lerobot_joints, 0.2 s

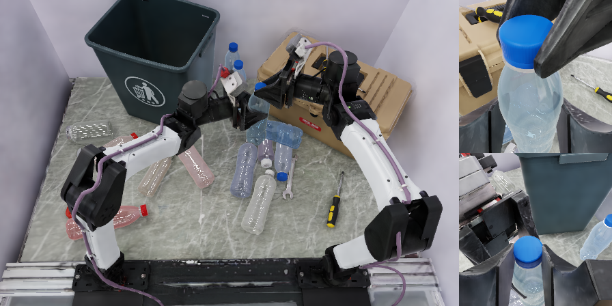R joints 12 84 80 -8 -51 -8, 378 -93 357, 44 89 -13, 89 -45 -3, 29. L joints -36 105 76 30 35 -3, 379 -96 279, 31 -95 2, -95 -31 5, 49. Camera -175 14 957, 52 -3 -85, -2 -100 3
{"right_j1.pos": 11.9, "right_j2.pos": 83.9, "right_j3.pos": 79.9, "right_j4.pos": -8.3, "right_j5.pos": -50.8, "right_j6.pos": -7.7, "right_grip.pos": 32, "left_j1.pos": -36.4, "left_j2.pos": 105.1, "left_j3.pos": 75.7, "left_j4.pos": 29.7, "left_j5.pos": 35.4, "left_j6.pos": -2.8, "left_grip.pos": 55}

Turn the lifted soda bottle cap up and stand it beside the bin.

{"right_j1.pos": 12.3, "right_j2.pos": 84.4, "right_j3.pos": 78.6, "right_j4.pos": -4.9, "right_j5.pos": -50.9, "right_j6.pos": -7.5, "right_grip.pos": 77, "left_j1.pos": -36.0, "left_j2.pos": 104.9, "left_j3.pos": 74.0, "left_j4.pos": 31.1, "left_j5.pos": 35.5, "left_j6.pos": -1.3, "left_grip.pos": 8}
